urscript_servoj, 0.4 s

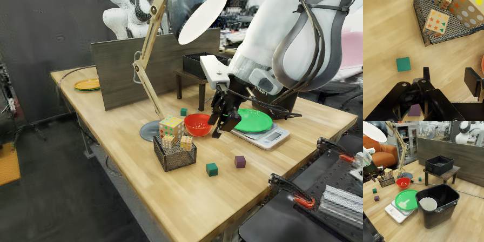R joints -14 10 35 -166 -2 196 140, 386 181 116, 31 22 -93, 84 -52 16, 51. Camera 29 567 434, 69 -53 -49, -61 -79 -2
servoj([-0.2432, 0.1761, 0.6123, -2.9052, -0.0318, 3.4199, 2.4447])
rq_move(106)

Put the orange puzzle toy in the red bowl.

servoj([-0.2886, 0.2179, 0.7262, -2.8608, 0.0242, 3.4463, 2.6744])
rq_move(104)
